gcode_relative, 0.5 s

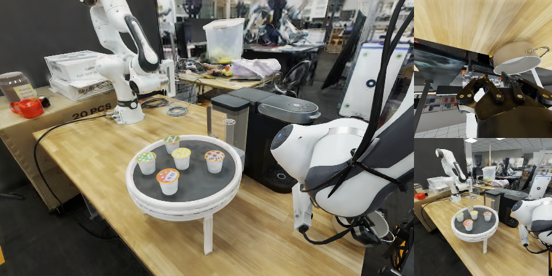R 265 86 75, -57 -44 -70, 57 -82 5, 44. Camera 261 584 527, 69 -52 -50, -61 -79 -2

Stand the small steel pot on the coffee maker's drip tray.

G91 G1 X-3.1 Y-2.0 Z-16.1 A0.0 B0.3 C0.3 S44.9
